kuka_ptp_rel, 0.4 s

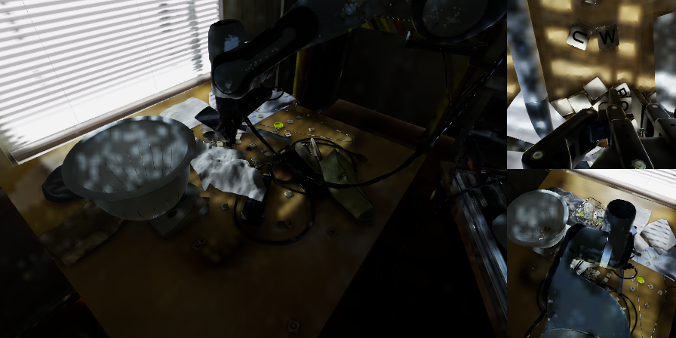R joints -12 59 -6 -70 6 129 -1, 722 -204 18, 0 0 -100, 29 96 0, 18. Camera 479 479 542, 18 -73 -66, -97 -25 1

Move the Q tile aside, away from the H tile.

PTP_REL {A1 1.38, A2 -8.34, A3 -1.09, A4 -10.34, A5 0.27, A6 1.97, A7 2.54}
GRIP(0.2)
